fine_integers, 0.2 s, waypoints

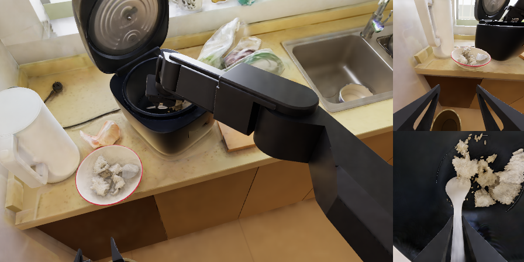R 635 32 142, 15 25 -96, -21 -94 -28, 15. L 307 253 89, 97 7 -24, 7 -100 0, 70. Camera 113 71 773, 54 -15 -83, -27 -96 0
63548,3202,14217,-28419,3331,-1770,1525,30679,25262,8947,-24385,-822,-19066,7002

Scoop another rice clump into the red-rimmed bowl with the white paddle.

63478,2561,16158,-27976,4764,-1797,0,30727,25324,8948,-24389,-790,-19076,7042
